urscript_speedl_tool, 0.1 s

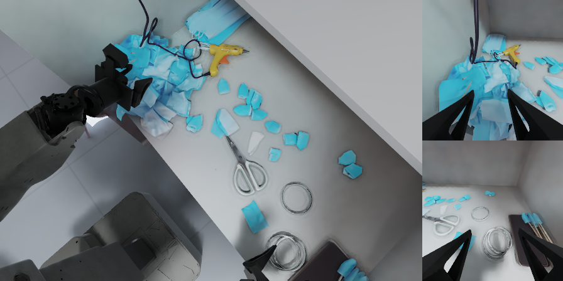R 163 539 -138, 70 36 62, 67 -3 -74, 89. L -185 526 310, 46 52 72, 81 9 -58, 62. Base. Camera 651, 0 97 25, 100 0 0

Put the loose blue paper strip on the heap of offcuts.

speedl(in_tool([0.000, 0.000, 0.000, 0.00, 0.00, 0.00]), a=5) # right
rq_move(3) # right
speedl(in_tool([-0.028, 0.125, -0.019, -0.38, -0.02, 0.27]), a=5) # left
rq_move(75) # left
set_base([0.000, 0.000, 0.00])
